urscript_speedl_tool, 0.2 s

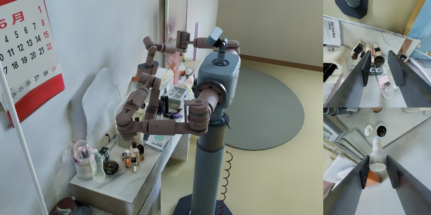R -125 1069 1874, -21 92 32, -85 -1 -52, 30. L -85 1080 1294, -19 97 -14, -14 -17 -98, 31. Camera 1335, 0 56 83, 100 0 0

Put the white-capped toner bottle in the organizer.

speedl(in_tool([0.021, -0.046, -0.110, -0.21, 0.06, -0.53]), a=5) # right
rq_move(179) # right
speedl(in_tool([0.000, 0.000, 0.000, 0.00, 0.00, 0.00]), a=5) # left
rq_move(163) # left
